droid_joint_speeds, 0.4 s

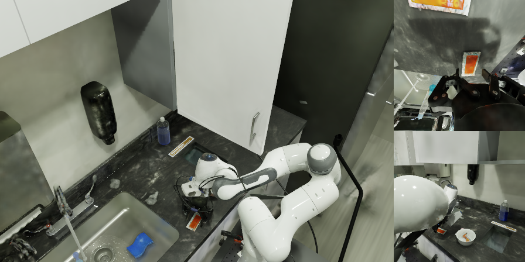R joints 57 -67 -95 -161 -65 123 -73, 313 -17 20, -3 36 -93, -99 -13 -2, 72. Camera -178 678 1419, 41 -59 -70, -82 -57 0

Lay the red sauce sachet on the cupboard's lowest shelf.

[0.01, 0.00, -0.01, 0.00, 0.00, 0.00, -0.02, 0.19]
